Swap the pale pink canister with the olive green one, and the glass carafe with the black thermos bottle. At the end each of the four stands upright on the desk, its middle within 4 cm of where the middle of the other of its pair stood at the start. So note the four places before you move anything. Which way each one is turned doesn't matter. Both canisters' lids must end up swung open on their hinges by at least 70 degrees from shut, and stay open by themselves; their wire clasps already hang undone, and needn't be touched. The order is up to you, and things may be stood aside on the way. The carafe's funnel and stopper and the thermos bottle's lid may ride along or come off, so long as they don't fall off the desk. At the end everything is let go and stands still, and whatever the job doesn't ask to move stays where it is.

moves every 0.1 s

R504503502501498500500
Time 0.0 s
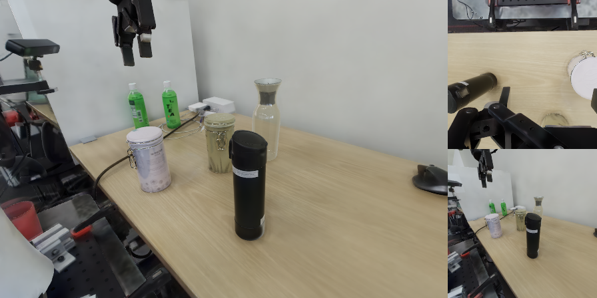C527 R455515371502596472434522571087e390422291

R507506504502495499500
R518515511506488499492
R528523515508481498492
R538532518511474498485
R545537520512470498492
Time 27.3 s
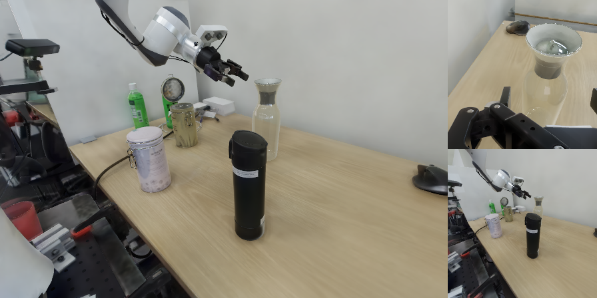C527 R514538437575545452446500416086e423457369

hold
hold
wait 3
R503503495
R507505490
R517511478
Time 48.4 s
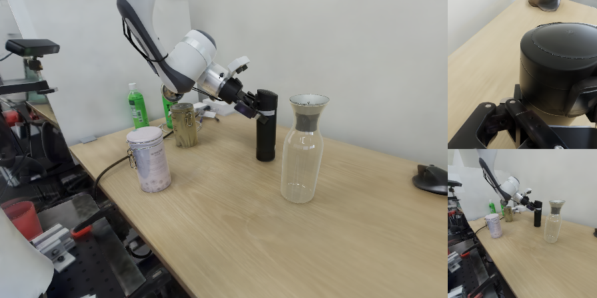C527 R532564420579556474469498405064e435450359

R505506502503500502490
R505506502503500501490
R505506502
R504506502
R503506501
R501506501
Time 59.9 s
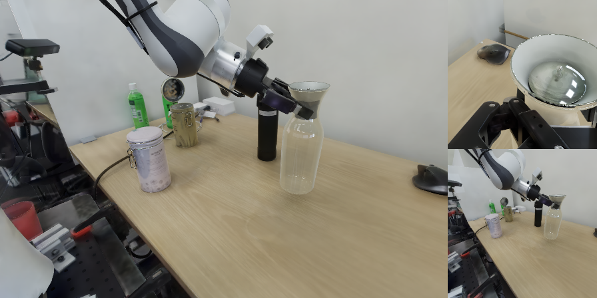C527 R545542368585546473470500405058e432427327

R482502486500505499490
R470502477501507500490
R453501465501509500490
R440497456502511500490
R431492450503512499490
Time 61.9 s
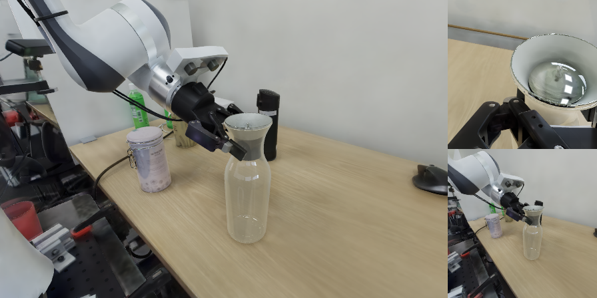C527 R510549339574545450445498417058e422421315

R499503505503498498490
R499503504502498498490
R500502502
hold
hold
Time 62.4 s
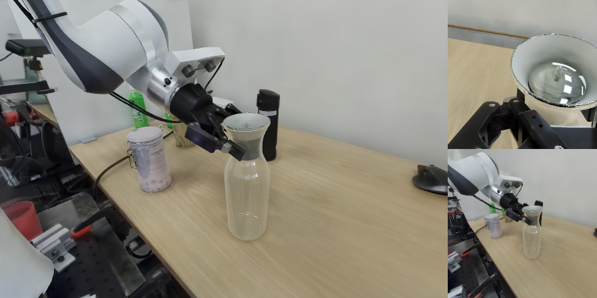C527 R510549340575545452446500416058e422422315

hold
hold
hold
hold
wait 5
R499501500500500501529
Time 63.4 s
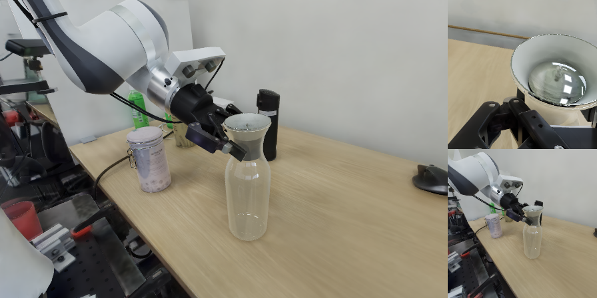C527 R510549340575545452446501416058e422422315

R499500500500500501529
R499500500500500501529
R499500500500500501522
R494497504500500501508
R489495507
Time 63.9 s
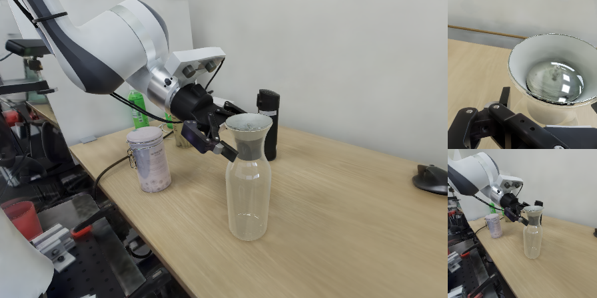C527 R510549340576545452446501416087e421421315

R475486516
R461477522
R450470527500504502500
R444467529501506503500
R445474526504514508494
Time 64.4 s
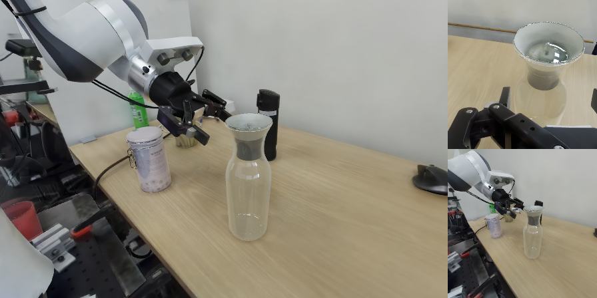C527 R496544349573546450443502418087e417421312

R449483523507521511494
R453492521510528514490
R456498522511532515495
R456502523513534514491
R455505525513535514495
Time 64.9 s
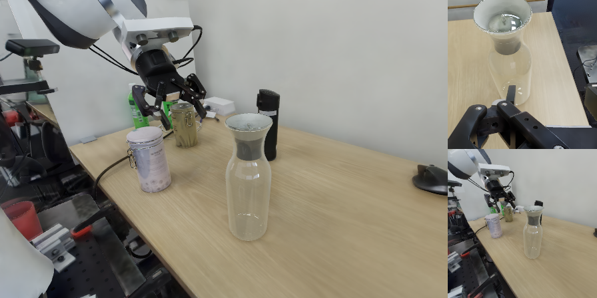C527 R480541355548563439420504441076e415420311

R454509526514535512490
R455511526515537510494
R455511526516538507490
R456510525517538506495
R456509527518538504491
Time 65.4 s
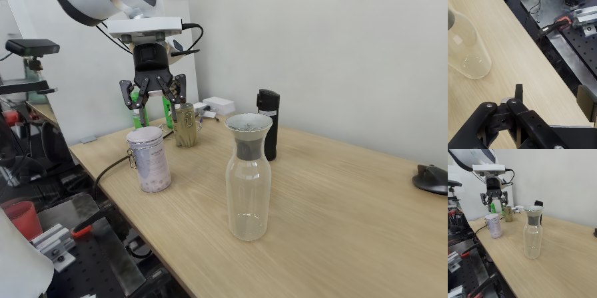C527 R461544364510581442401502486062e415420312

R455509528520538503495
R454506527521538500490
R453504524522537498495
R453502520521536496491
R452501517520534495495
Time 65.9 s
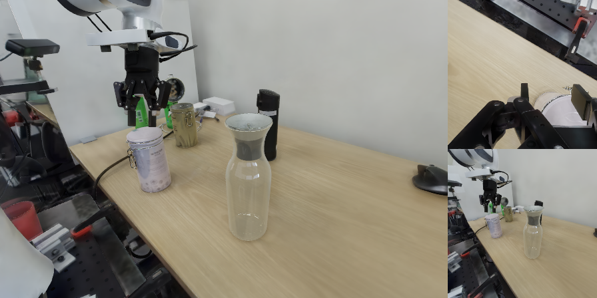C527 R449548374491592461404502528051e414420308

R456499514517530495493
R461499512515525495500
R470498508511519497500
R477498506509514498500
R484497505506509500500
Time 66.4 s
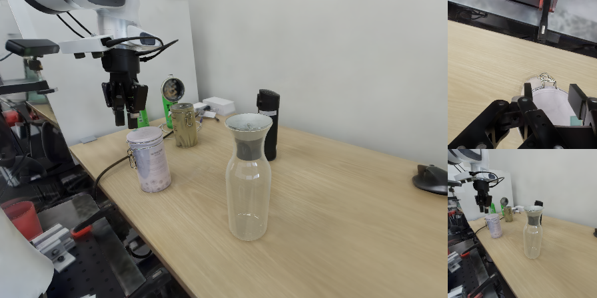C527 R438549378489597479416503555044e409420297

R489497504504506500500
R490497504503504501500
R491497504503504501500
R491497504503503501500
R491497504503503501500
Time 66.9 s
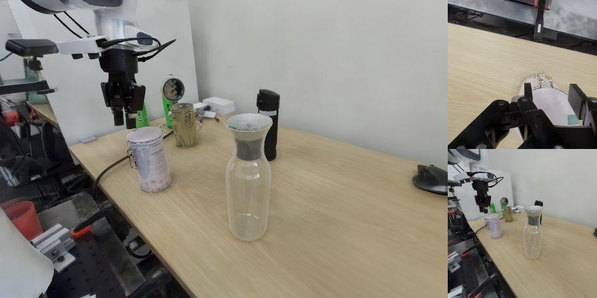C527 R437549379489598481418502557044e408420295

R493497502502502501500
R496497500
R499498499
hold
hold
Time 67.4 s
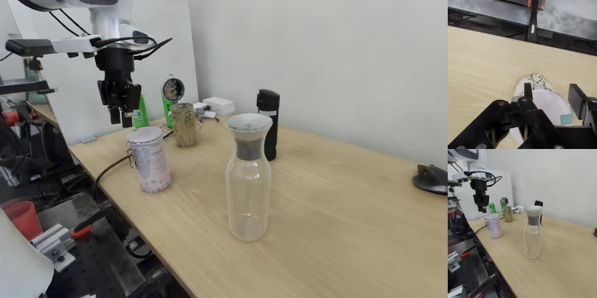C527 R435548379488598483419500558044e407420294

hold
hold
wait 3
R500504500
R500507498500498500500
R499517495500497500500
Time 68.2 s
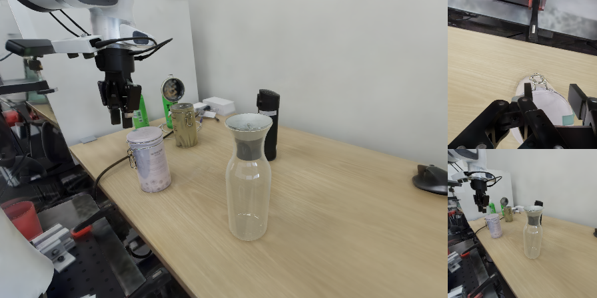C527 R435549379488598483419500559044e407420294

R499525492500495500500
R500531492500494500500
R501533493499494501500
R503530498498495501500
R504525503498496501500
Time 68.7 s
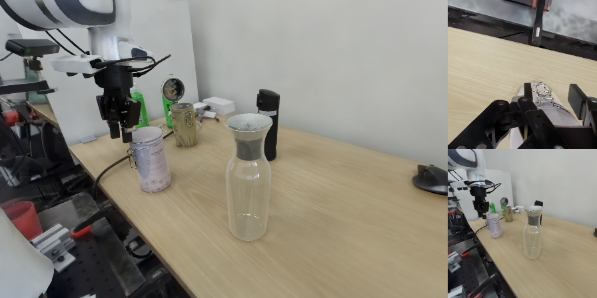C527 R434557376489598484417500556044e408420296

R506518507498497501500
R507512508498497501500
R506508508499497501500
R506505508499497501500
R505504507499497501500
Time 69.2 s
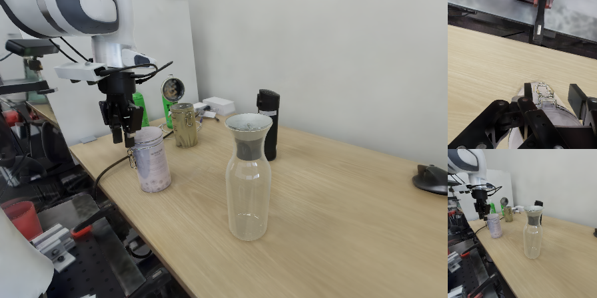C527 R434560376489598484417500556044e409420299

R505504506499497501500
R505504506499497501500
R505504506498497501500
R505504506
R504504504
R503503502499500501460
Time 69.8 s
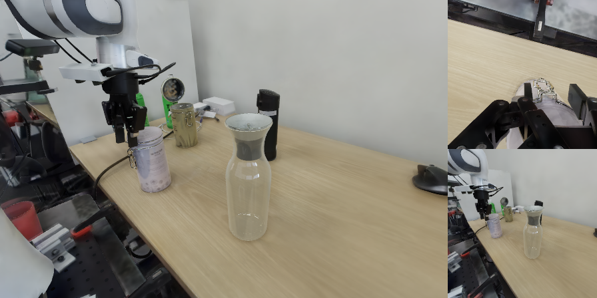C527 R435561378489598483416500554043e410420302

R502501500499500500460
R501499498500500500460
R500497498500500500473
R499497498500500500478
R499497498500500500478
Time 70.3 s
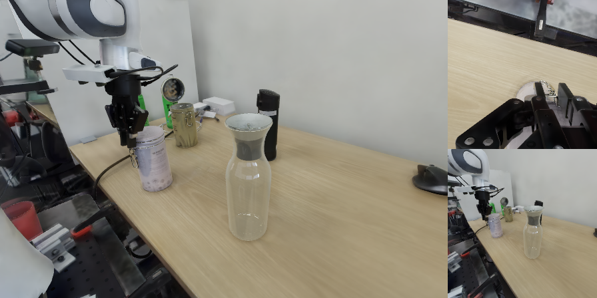C527 R436561378489598482416500554021e411420304

R499497498500500500478
R499497498
R499497498
R499497498
R499497498
R499498498
R499498499
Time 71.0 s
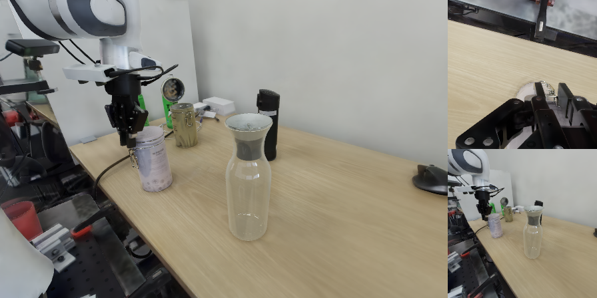C527 R436561378488598481416500554021e411420304

R499498500
hold
hold
hold
hold
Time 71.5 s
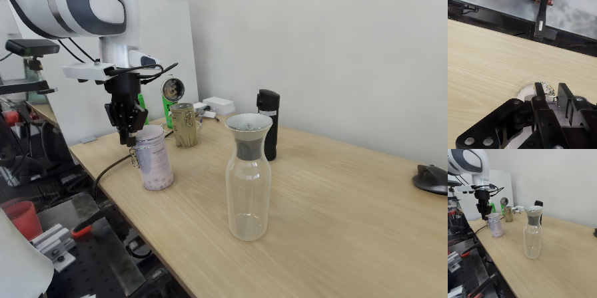C527 R436560378488598482416500554021e411420303

R499501498
R499501498
R499501499
hold
hold
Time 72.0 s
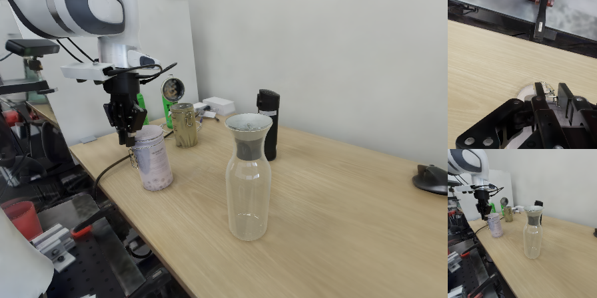C527 R436560378488598482416500554021e411420303

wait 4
R500500501499501500490
R500498501498502501490
R499495502496504502490
R499492503494506504490
R498488505491509506490
R498485509490511508490
R497484513488513509490
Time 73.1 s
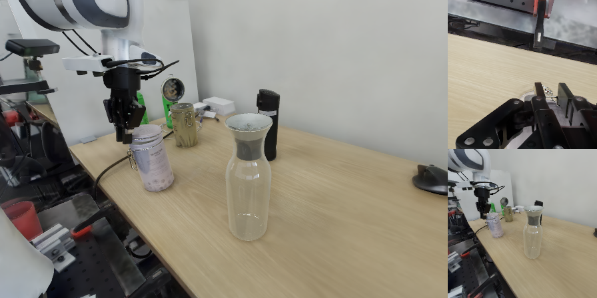C527 R435556376483596476419501559021e411420303

R497485516487514511490
R498487518486515512490
R500488520485516513490
R502489521484517515490
R503488523484517516490
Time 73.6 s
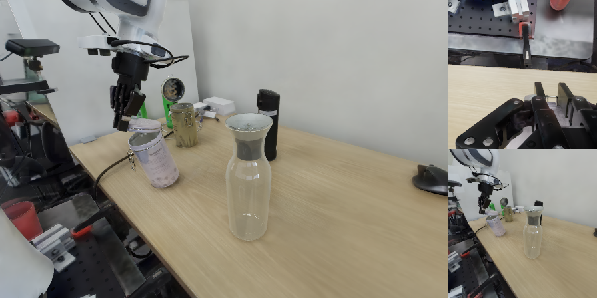C527 R434549377467588466429500570021e415420310

R504487524484518518490
R505487525484518518490
R507488525484518519490
R508488526485518520490
R510489526485519521490
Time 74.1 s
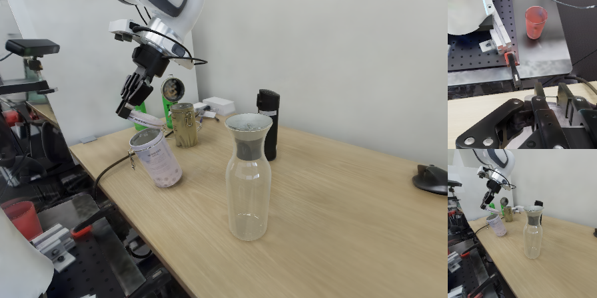C527 R435542381445575462443500582021e421423321

R512490526486519522490
R514492526487519523490
R515493525488519523490
R517494524489518524490
R518495523489518524490
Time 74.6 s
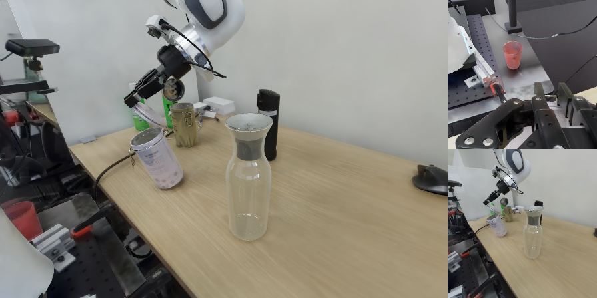C527 R439536385421553468462499592021e431429333

R519497521490517524490
R520498520491517524490
R520500518493517523490
R521501517494516523490
R521502515495516523490
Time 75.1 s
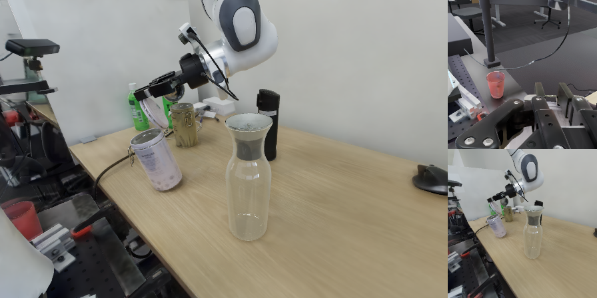C527 R446532387405526484483499599021e444438340

R521503513496515522490
R520504512497514521490
R520505511497513521490
R518505510498512519490
R518506509498512518490
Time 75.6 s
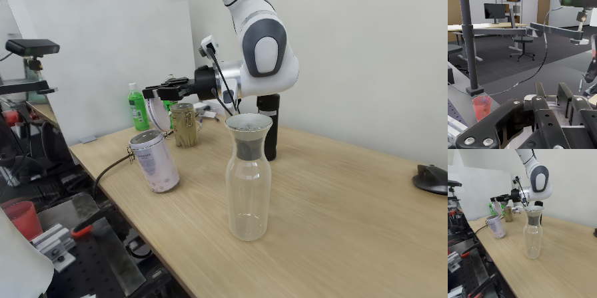C527 R451531387400505499499499600021e453445341

R517507508499510516490
R516507508499509515490
R514506508500508513490
R512506509500507511490
R509506509500505509490
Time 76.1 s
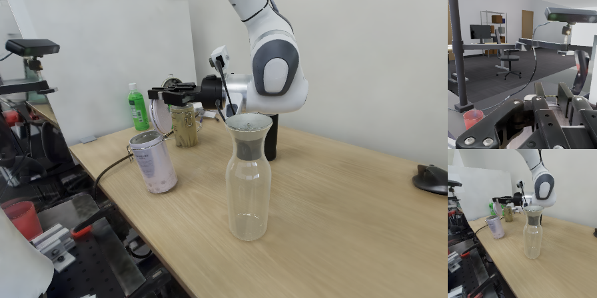C527 R454531386400493507507500600021e458449341

R507506509500503507490
R506506509500502506490
R506506510500502505490
R506506510500502505490
R505507508500502505490
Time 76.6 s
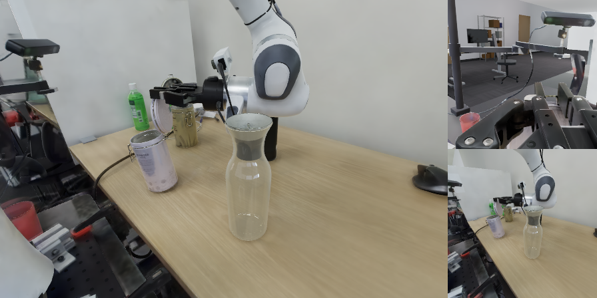C527 R455531387401491509509500600021e459451342

R504507505499501504490
R503505503
R501502501
hold
R499497500
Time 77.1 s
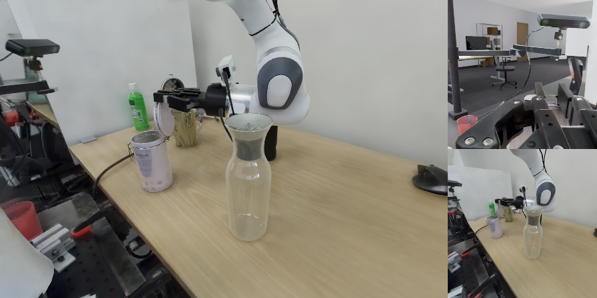C527 R456533389401486510510501600021e462455343

R498497500
R498497499
R498497499
R498498499
R498498499
R498498499
R498498499
R498499499
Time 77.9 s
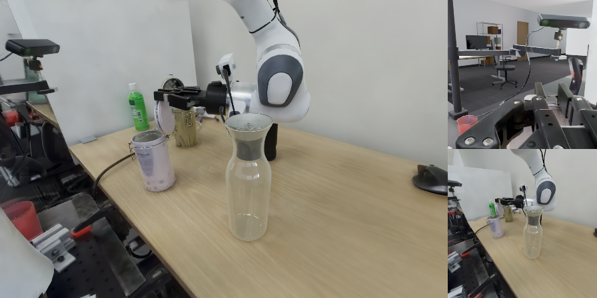C527 R457532389401487509509501600021e462454343

R497500498
R497501498
R497502498
R498502499
R499502499
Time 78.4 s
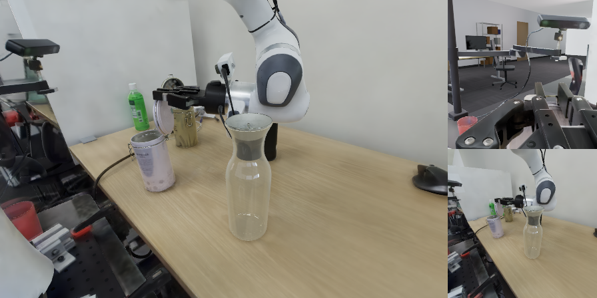C527 R456532389401487510510501600021e462454342

R499502499
hold
hold
hold
hold
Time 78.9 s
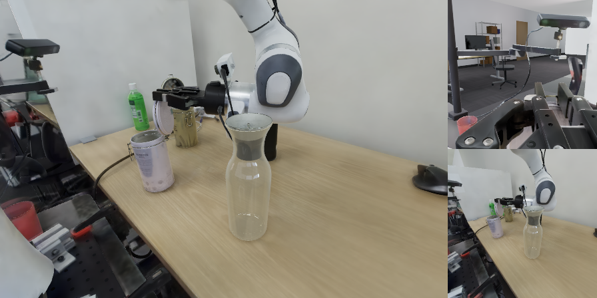C527 R456532389401487510510501599021e461453342

R500500500501500499522
R500500500501500499522
R500500499501500500522
R500500499501500500514
R499496499500500498500
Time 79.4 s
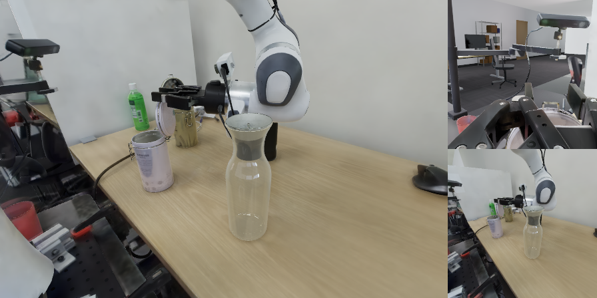C527 R456532389401488510510501599043e461453342

R498492499500500496500
R494483500499499489500
R491474501498499483500
R487479503497499474500
R485486505496500467500
